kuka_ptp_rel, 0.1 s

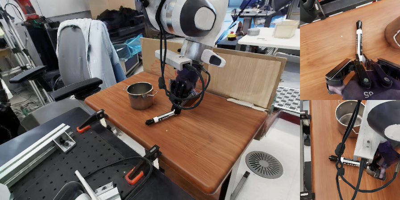R joints -12 40 6 -105 -1 123 11, 526 -49 18, -38 11 -92, 30 96 0, 15. Camera 171 -356 360, 53 66 -53, 73 -68 -11

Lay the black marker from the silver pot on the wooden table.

GRIP(3.8)
